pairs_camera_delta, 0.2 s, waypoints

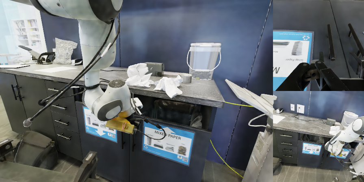R -33 225 774, 14 75 64, -93 -13 36, 50. Camera 226, 2 -95 -32

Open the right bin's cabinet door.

position x=+1 y=+2 z=+1 rotation rx=+0.0 ry=+0.1 rz=+0.0 grip=+1
